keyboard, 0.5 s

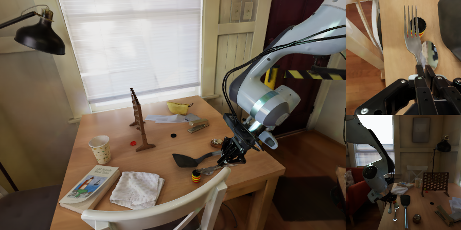R 160 507 541, -59 81 -2, -19 -12 97, 9. Camera 584, -3 47 88, 100 6 0

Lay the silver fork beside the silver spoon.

> d3 f4 s1 x9
